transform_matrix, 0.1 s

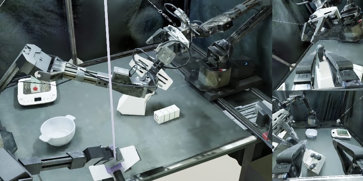R 15 -178 260, 5 100 -6, 100 -5 2, 63. L -65 -144 243, 74 -66 -12, -61 -60 -52, 15. Camera -1076 450 910, 74 -38 -56, -46 -89 0
right matrix: -0.020 0.999 0.048 0.015 0.066 -0.047 0.997 -0.178 0.998 0.023 -0.064 0.260; gripper: 0.063
left matrix: -0.272 -0.613 0.742 -0.065 -0.454 -0.598 -0.661 -0.144 0.848 -0.516 -0.116 0.243; gripper: 0.015

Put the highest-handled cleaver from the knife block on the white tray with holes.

right matrix: -0.020 0.999 0.048 0.015 0.065 -0.046 0.997 -0.177 0.998 0.023 -0.064 0.260
left matrix: -0.272 -0.621 0.735 -0.078 -0.445 -0.596 -0.668 -0.157 0.853 -0.509 -0.114 0.271; gripper: 0.001
